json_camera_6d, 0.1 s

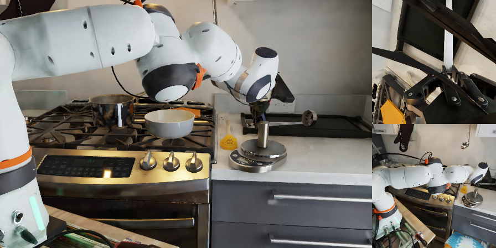R 277 -1 1212, 10 63 77, 23 74 -64, 18. Camera 414, -1 -95 -30
{"arm": {"position": [0.277, -0.001, 1.212], "rotation": [0.969, -0.237, 0.074, 0.229, 0.736, -0.637], "gripper": 0.018}}

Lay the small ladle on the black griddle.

{"arm": {"position": [0.277, -0.001, 1.212], "rotation": [0.969, -0.237, 0.075, 0.229, 0.736, -0.637], "gripper": 0.045}}
